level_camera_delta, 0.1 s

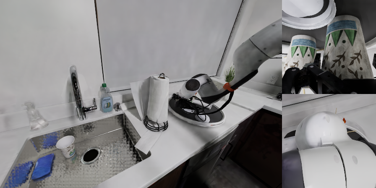R 352 387 764, 20 64 74, -97 0 26, 88. Camera 473, 2 42 91, 100 -5 0

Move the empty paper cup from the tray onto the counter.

R501499498500500500500
